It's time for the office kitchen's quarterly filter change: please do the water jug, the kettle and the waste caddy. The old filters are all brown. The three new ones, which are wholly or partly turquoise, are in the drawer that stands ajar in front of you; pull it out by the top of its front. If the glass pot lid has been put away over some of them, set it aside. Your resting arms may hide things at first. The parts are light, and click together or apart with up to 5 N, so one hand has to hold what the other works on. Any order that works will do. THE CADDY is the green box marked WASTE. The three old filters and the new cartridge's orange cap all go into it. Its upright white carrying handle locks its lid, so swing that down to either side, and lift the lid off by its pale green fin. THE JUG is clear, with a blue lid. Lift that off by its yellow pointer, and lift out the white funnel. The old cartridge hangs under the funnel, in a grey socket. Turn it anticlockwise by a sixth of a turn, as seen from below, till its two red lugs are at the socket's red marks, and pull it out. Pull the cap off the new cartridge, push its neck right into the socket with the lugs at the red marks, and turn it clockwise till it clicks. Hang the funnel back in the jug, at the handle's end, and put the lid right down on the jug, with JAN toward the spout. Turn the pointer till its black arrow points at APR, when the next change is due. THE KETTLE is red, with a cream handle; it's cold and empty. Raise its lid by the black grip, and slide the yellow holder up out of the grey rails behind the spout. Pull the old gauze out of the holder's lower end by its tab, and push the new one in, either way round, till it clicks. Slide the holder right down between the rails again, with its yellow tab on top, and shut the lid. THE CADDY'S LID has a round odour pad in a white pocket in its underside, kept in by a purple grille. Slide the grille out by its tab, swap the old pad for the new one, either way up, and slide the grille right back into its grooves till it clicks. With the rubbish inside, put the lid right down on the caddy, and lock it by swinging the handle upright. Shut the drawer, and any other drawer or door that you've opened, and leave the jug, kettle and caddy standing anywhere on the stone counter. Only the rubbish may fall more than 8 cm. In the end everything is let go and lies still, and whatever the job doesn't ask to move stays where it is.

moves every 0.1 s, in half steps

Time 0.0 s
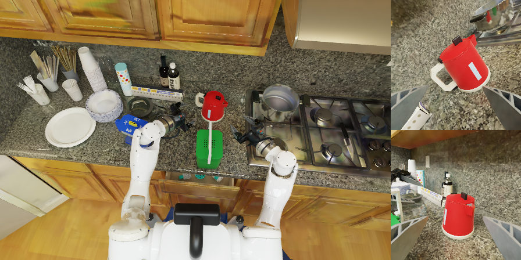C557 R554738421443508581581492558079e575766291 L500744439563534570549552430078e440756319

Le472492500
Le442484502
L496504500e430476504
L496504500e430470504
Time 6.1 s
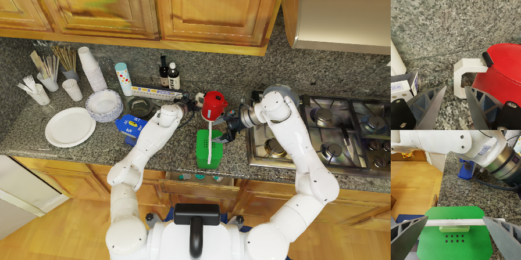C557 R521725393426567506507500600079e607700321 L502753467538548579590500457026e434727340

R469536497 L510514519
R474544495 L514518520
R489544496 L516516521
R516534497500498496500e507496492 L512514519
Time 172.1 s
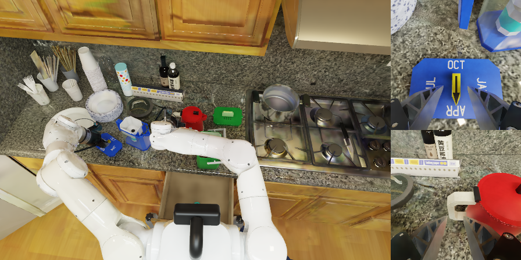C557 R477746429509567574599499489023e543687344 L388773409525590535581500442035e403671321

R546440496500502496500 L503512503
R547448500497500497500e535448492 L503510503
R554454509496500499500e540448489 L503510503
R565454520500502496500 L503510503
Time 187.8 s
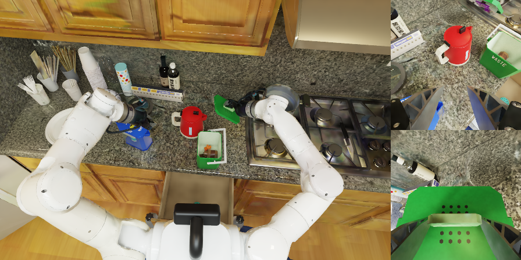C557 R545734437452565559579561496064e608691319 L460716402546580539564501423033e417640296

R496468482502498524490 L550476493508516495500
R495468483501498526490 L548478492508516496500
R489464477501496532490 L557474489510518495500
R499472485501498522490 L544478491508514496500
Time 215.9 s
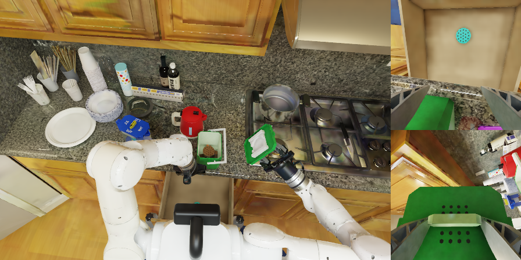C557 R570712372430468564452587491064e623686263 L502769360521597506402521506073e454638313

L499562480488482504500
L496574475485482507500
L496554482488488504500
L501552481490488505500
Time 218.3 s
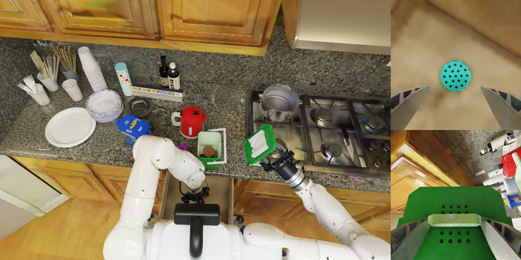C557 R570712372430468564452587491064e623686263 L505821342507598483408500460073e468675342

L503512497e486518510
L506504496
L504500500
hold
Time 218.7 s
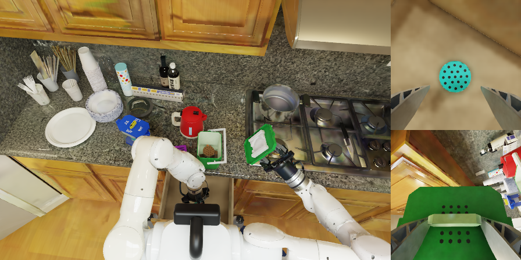C557 R570712372430468564452587491064e623686263 L506822342507598483409500460073e467677343

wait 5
L501516498
L501530496
L498526495
L498522495
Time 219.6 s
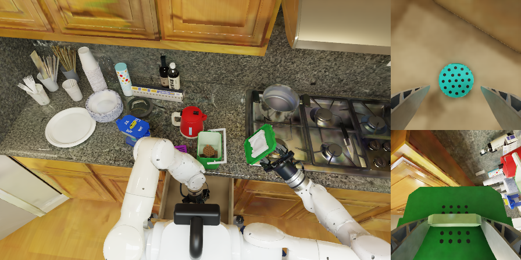C557 R570712372430468564452587491064e623686263 L506826341508598483409500460073e468680344

L499520497
L500520496e491522507
L499514497e489518507
L502512494
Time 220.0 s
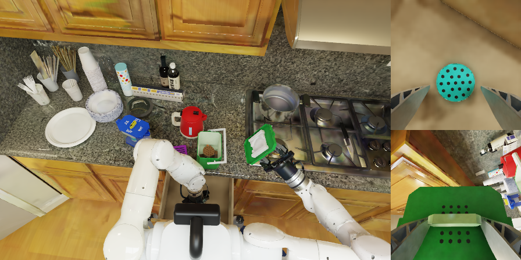C557 R570712372430468564452587491064e623686263 L506829341507598483408500460073e467684345

L501512496
L501514498
L501516498
L499512497
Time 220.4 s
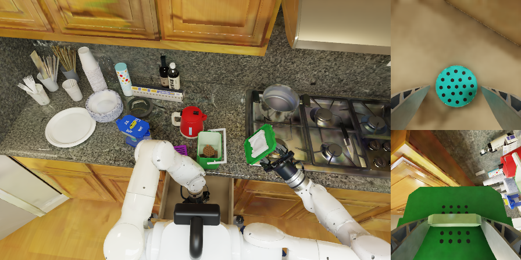C557 R570712372430468564452587491064e623686263 L507831340508598483409500460073e467686345

L498506499
Le492504504
Le492504504
hold
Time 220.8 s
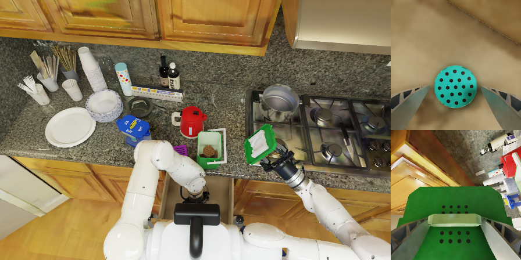C557 R570712372430468564452587491064e623686263 L506832340507598483408500460073e467687346

hold
L500500500500500500460
L500500500500500500460
L500500500500500500460
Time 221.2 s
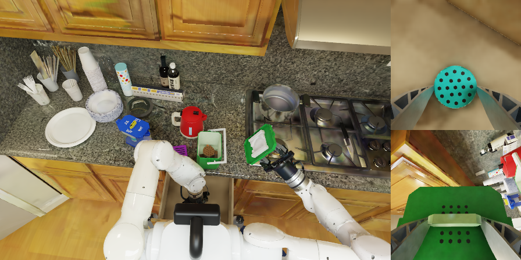C557 R570712372430468564452587491064e623686263 L506832340507598483408500460059e467687346

L500500500500500500460
L500500500500500500460
L500500500498500499460
hold
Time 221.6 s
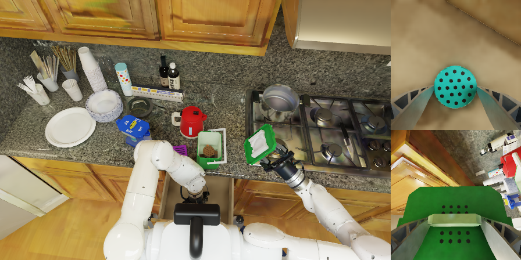C557 R570712372430468564452587491064e623687264 L506832340508598482409500460059e466687346

hold
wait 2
R481500517502498505490 L498476499
R463502531509496512490 L500450500
R459504532509494512490 L502430507504500495490
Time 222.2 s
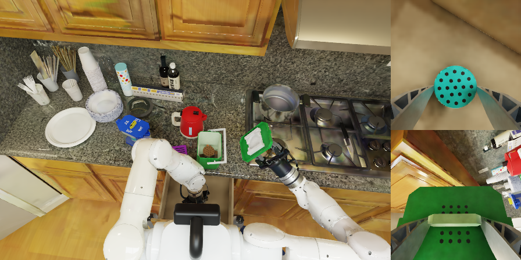C557 R565713375431462561448585493064e624692268 L506826340508598482408500460059e464682345

R468502529507496509490 L502426511505502491490
R475500527508498507490 L500426513505502491490
R474500525507498509490 L502426518506502489490
R475500523505498508490 L501426522507504488490
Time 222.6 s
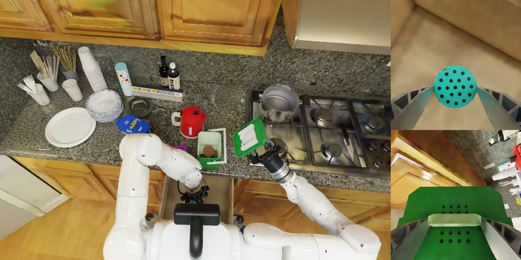C557 R559713380432455558443582496064e625701274 L506812342514598485408508462059e458670342

R475500523505496508490 L500426523507504486490
R486500514505498504490 L500454517503502491490
R486500514505500504490 L500454517503502491490
R484500520504500506490 L499440519506504489490
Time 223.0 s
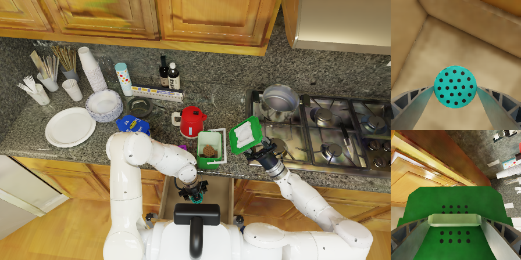C557 R556713384433451556439580498064e624706279 L506801345521597487408516465059e451662338

R478500520504498506490 L500426528507504486490
R489500513 L502452518505502491490
R487500512503498503490 L501454520505500491490
R483500517505498504490 L501440515504504489490
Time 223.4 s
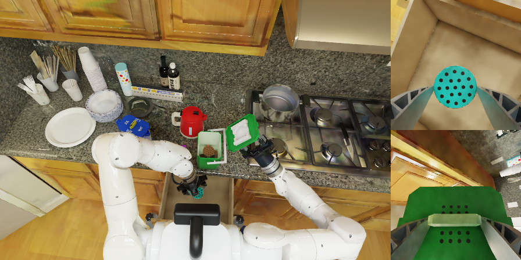C557 R552713387434447554437578499064e623711282 L507790348528595489408524467059e443655332

R478500520506498507490 L501426526507502488490
R489500513 L500456517505500493490
R490500509 L503456516505502493490
R487498512503500503490 L503440514503504491490
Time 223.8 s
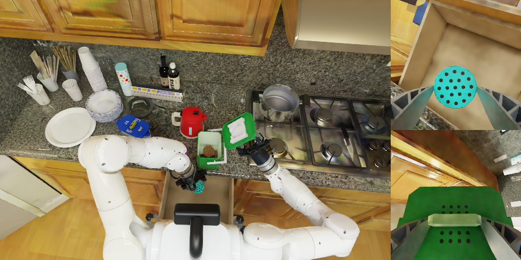C557 R549713389435444552435576501064e622715286 L507779351534594491410530470059e437651327

R481498517505498504490 L504424525506502489490
R488500510 L503454516505500493490
R493498508 L505454515505502493490
R488498509501500503490 L506440513505504491490
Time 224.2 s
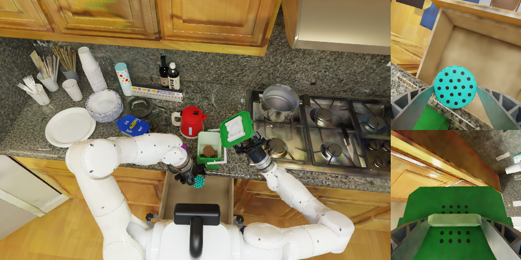C557 R547713391436442551434575502064e620718289 L507768354539592493411536473059e432647321

R485496512 L509424522508502490490
R491498507 L505450515505500493490
R493498508502500501490 L507452515505500493490
R488498509504500501490 L507440515503502492490
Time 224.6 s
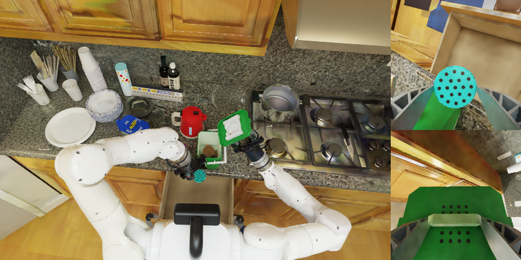C557 R545713392437441550433574502064e620720291 L508757356543590495412541475059e428645316

R484498509 L510424525506502489490
R491498507 L506452517505502493490
R491498507501500503490 L508452518505502493490
R488498510 L510440519505504493490
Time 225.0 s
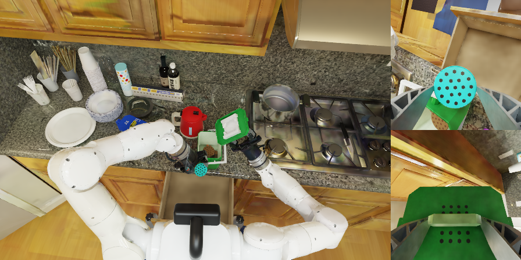C557 R542712394437440549432573503064e618722293 L510746359548588496414546478059e425643312

R483496511503500503490 L515426529506502489490
R491498507 L510454519505500493490
L510456521505502493490
L513444524505506491490
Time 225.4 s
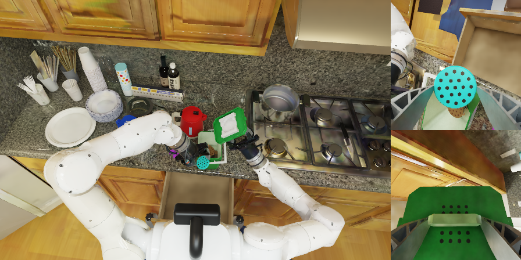C557 R541712395438438549431572504064e617723294 L512735363552585497416551481059e424643310

L517430536506504489490
L509456522505502493490
L510458525505502493490
L517448530505506491490
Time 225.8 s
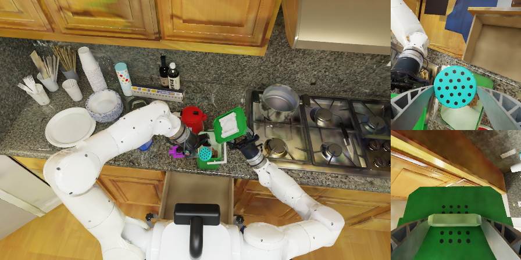C557 R541712395438438549431572504064e617723294 L514725369557582498419556485059e424643310

L522436540506506489490
L513464524502504494490
L513466528505504493490e494516521
L519456535505506491490e495522530
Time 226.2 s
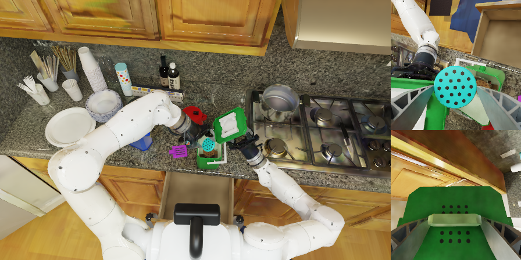C557 R541712395438438549431572504064e617723294 L517716375561579499421561490059e425644313

L527442544507506488490
L518466526503504492490
L519470528503506492490
L527460538505508491490e509528539
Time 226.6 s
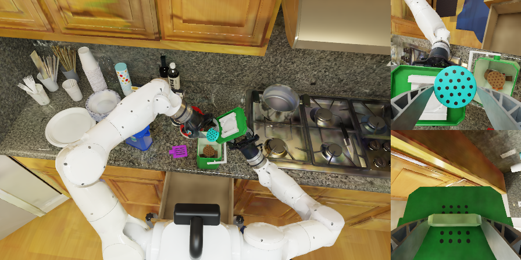C557 R541712395438438549431572504064e617723294 L521708381566575499425565496059e426647318

L523466536505504491490e501530537
L523478523503506491490
L521486523503506492490
L527486525503504492490
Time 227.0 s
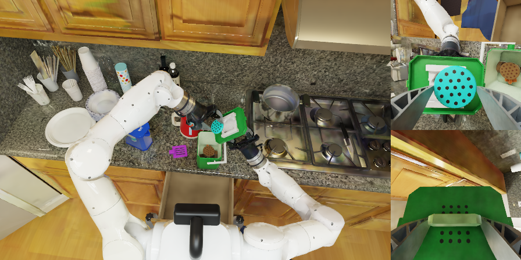C557 R541712395438438549431572504064e617723294 L526703387570571498429570501059e428651324

L525488524502504494490e509530533
L516492514e498532529
L516500508500502496490
L518506509501502496490
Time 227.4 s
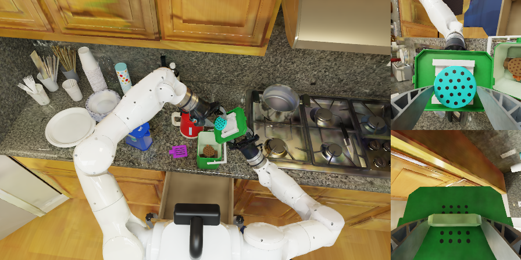C557 R541712395438438549431572504064e617723294 L529702390571570498430571503059e429656329

L517510506
L516508502
L512508502501502498490e496524518
L512508502e493528519
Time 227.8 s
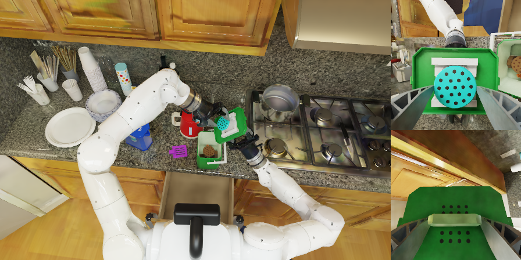C557 R541712395438438549431572504064e617723294 L532704391572570498430572504059e430658331

L512508502
L514508503
L509504503
L504500500e498510506
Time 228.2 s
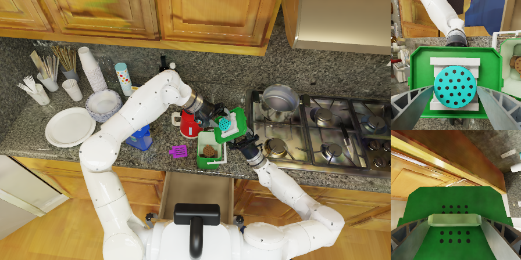C557 R541712395438438549431572504064e617723294 L534705391572569497431572504059e430660333

Le494508504
hold
hold
hold
L504506501501500503490
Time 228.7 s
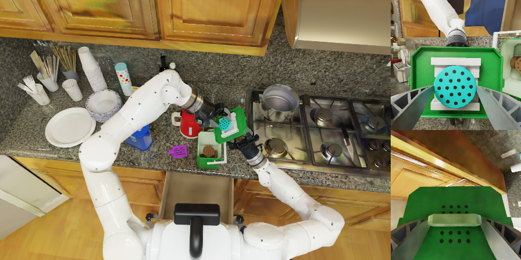C557 R541712395438438549431572504064e617723294 L534705391572569497431572504059e430661333

L507512505500500504490
L511514504500500504490
L511516504500498504490
L508510503e503514510
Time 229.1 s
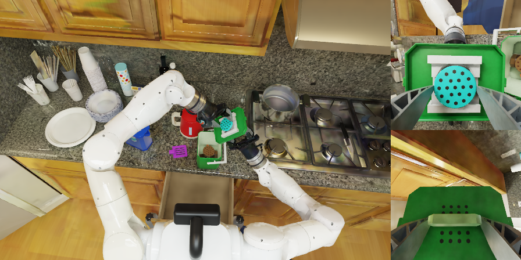C557 R541712395438438549431572504064e617723294 L536707393570571499429570504059e432661334

L506510500e500520513
L511508500
L508508501
L511508500
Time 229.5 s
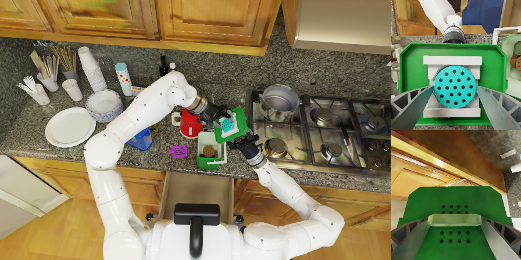C557 R541712395438438549431572504064e617723294 L537709393570571498429570504059e432664336

L512508502
L510508502
L506504500e501514509
Le500512506
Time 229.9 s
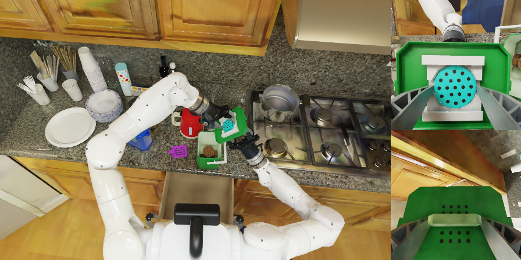C557 R541712395438438549431572504064e617723294 L539710393570572499428570504059e433665337

hold
hold
hold
L500500500500500500514
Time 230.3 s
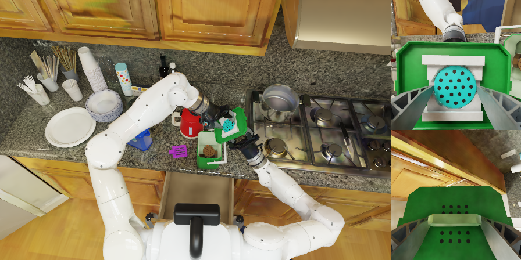C557 R541712395438438549431572504064e617723294 L539710393570572499429570504060e433666337

L500500500500500500510
L500500500500500500508
hold
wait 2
L479480494
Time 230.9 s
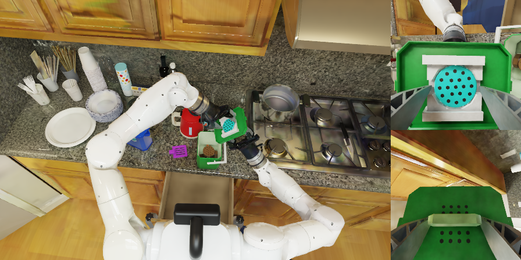C557 R541712395438438549431572504064e617723294 L538710393570572498428570504068e432665336

L459462491
L441454493497490503500
L434462493492480505500
L453476495494484504500
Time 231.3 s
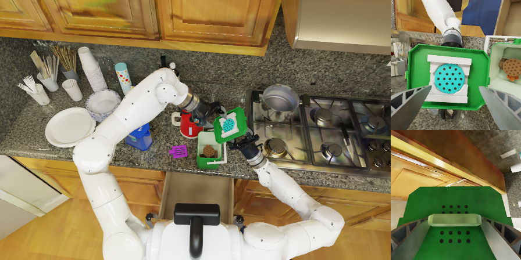C557 R541712395438438549431572504064e617723294 L527703391568573501427568495068e425662332

L458502499493480506500
L451522499488472510500
L444534501485468512500
L447540504486466510500
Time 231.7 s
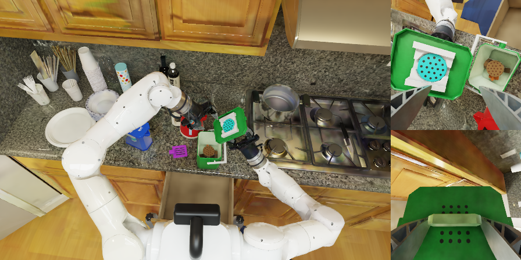C557 R541712395438438549431572504064e617723294 L518708392562578508426562473068e420661328

L450546503486468510500
L452546502486468510500
L454546502485468512500
L454546502485468512500
